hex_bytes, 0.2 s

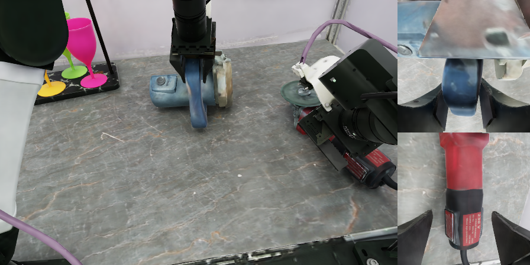R 260 353 356, 9 67 74, 80 -49 34, 80. L -21 310 524, 2 93 38, 100 1 -7, 39. Camera 441, -2 68 73, 100 4 0

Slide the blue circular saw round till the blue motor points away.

8008008008008008001567FE7FE8138047F5807FFF
